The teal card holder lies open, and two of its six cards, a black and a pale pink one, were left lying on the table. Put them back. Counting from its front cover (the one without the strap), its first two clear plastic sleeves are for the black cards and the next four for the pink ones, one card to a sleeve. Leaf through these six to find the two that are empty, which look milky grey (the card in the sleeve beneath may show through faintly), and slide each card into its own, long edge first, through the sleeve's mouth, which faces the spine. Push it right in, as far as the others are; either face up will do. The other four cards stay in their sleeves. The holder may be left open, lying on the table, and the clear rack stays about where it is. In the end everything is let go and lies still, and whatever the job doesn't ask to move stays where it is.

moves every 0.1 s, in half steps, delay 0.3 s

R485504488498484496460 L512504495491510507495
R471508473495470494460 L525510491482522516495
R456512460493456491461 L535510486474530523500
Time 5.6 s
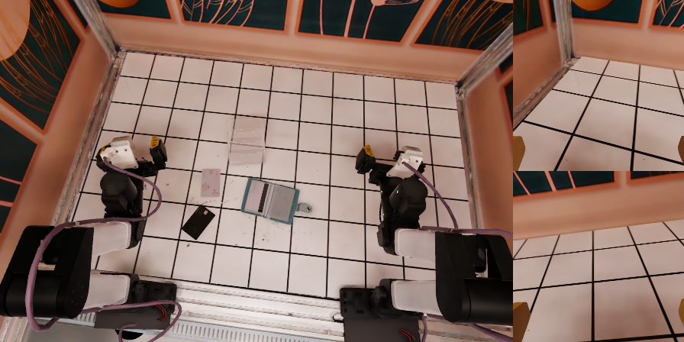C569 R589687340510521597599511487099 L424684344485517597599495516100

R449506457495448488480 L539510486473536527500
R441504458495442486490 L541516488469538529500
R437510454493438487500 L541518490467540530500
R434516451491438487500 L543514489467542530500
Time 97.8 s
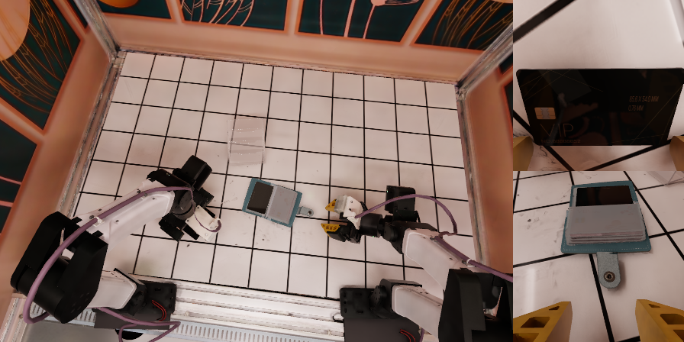C569 R547704298418551526532503595041 L458715299500600500443501418086

L500504500500500500495
L500504500500500500495
L500504500502500500508
L500504500
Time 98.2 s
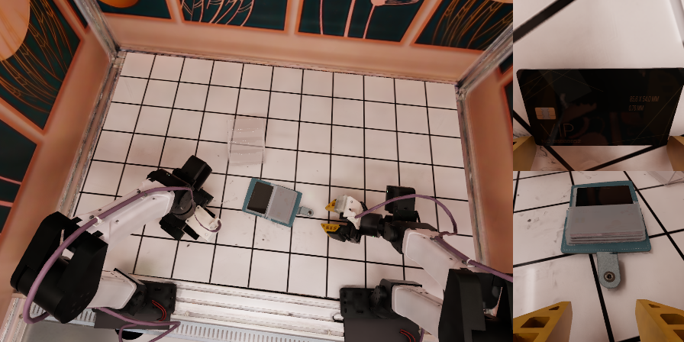C569 R547704298418551526532503595041 L458715299500600500443501418084

L500504500
L500504498
L500504498
L500504498
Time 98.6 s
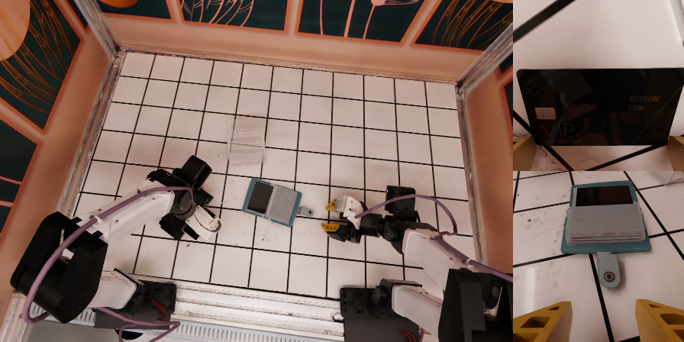C569 R547704298418551526532503595041 L458715299500600500443501418084

L500504498
L498504498
R491514507501500506500 L500484498
R479526514503498512500 L500466498
R472534517503498514500 L519454512502496502500
R465532516504498518500 L537442524502492502500
R467514516508500515500 L558446538502484504500
R473502515509500513500 L566464535497480508500
R475494511509500509500 L563482527493476513500
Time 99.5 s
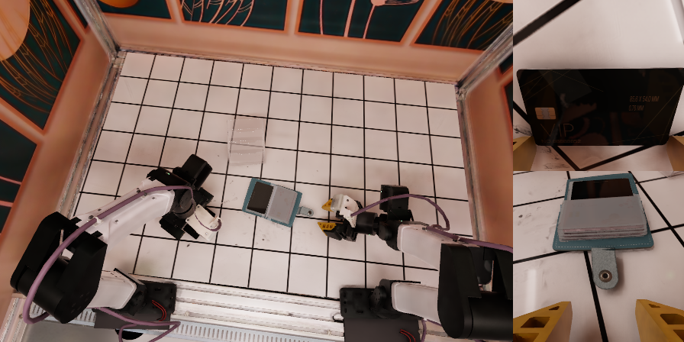C569 R545710300417550525532505595041 L459713301501600502443502418084

R476496505503500508500 L559482528494474515500
R478504498499500506500 L558478532497472514500
R481508496 L558478534497472514500
R487510493 L557480530497472514500
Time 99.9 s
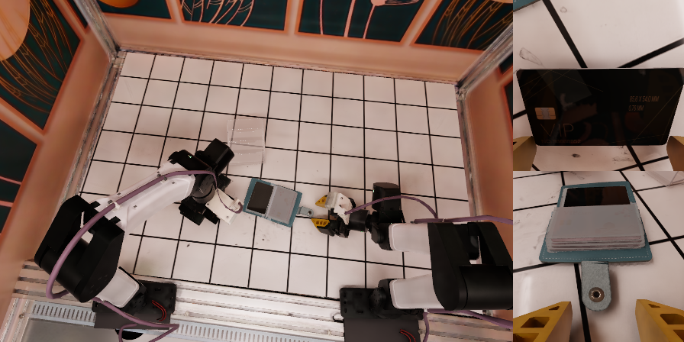C569 R542711303415545527531502595041 L472708309502600503448504415084

R493510493 L555484524498472516500
R497510492 L546486517498474516500
R499512490496504498495 L534490500497482514500
R499514488496502498495 L523494488496486515500
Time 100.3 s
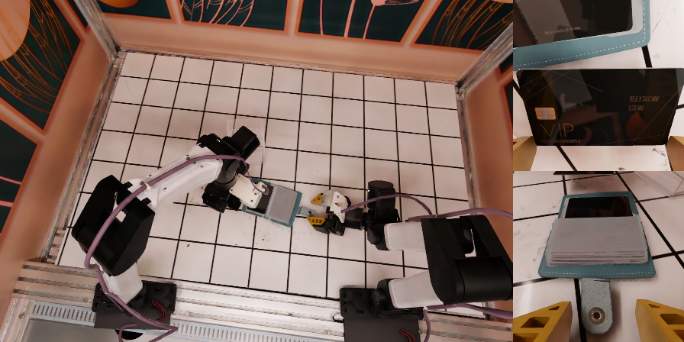C569 R539710304413543526530502595041 L486707318500600504459503409084

R501514488496502498495 L518496480495490513500
R501510490496502500495 L518496480497494512500
R500506496498502500495 L514496482499494510500
R500502498500502500495 L506494485499496510500
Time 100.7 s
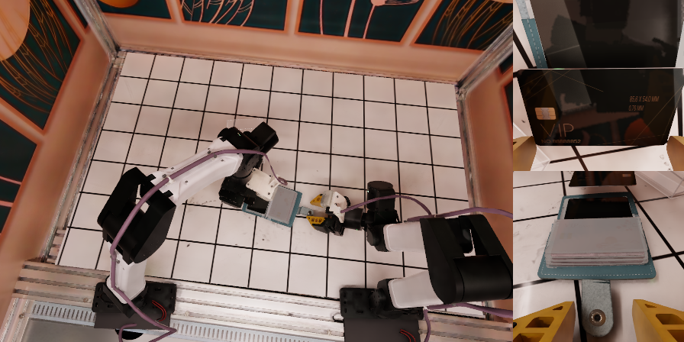C569 R538710304414543527531503595036 L493708319498600503464502407084

R500500500500500500495 L505492489501496510500
R500500500500500500495 L507492489501496510500
R500500500500500500495 L511494489501496510500
R500500500500500500495 L513496487499496510500
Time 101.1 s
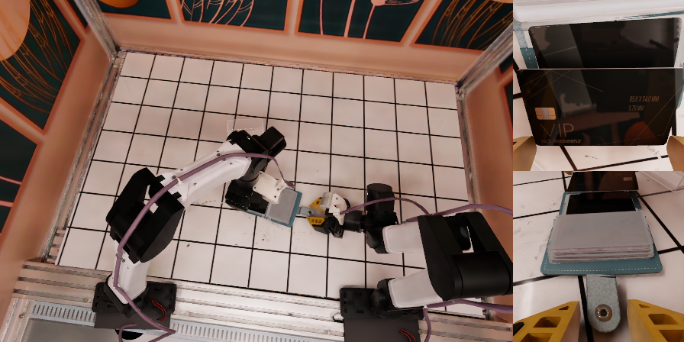C569 R538711303414543527532504595029 L496709318497600502464501407084

R500500500500500500495 L509494489499496510500
R500500500500500500495 L503492492501496510500
R500500500500500500495 L497490492501496508500
R500500500500500500495 L495488492501498508500
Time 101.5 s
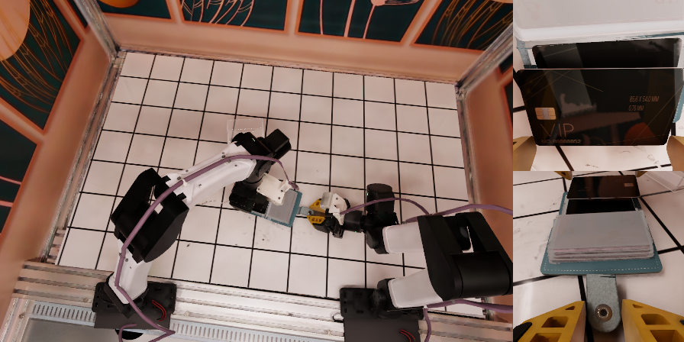C569 R539711303414543527532504595021 L499710317497600502465501406084

R500500500500500500495 L495488492501498508500
R500500500500500500508 L495490492501498508500
L495490494501498508500
L496492496501498506500
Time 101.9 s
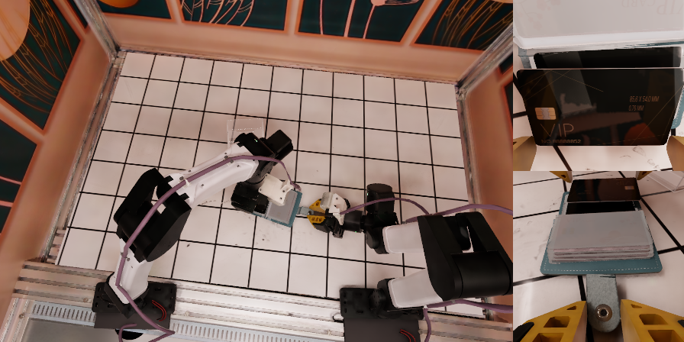C569 R539711303414543527532504595021 L499710317497600502465500406084

L494496499
L494502499
hold
hold
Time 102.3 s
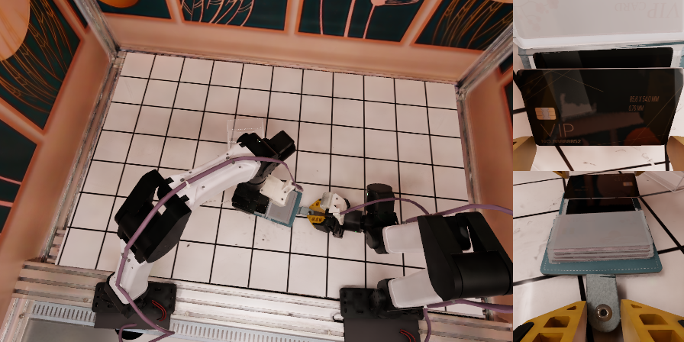C569 R539711303414543527532504595021 L499708316494600502466500406084

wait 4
L504502500
L508504497500500498500
L510506497498500496500
L514504497
L516506496499500494500
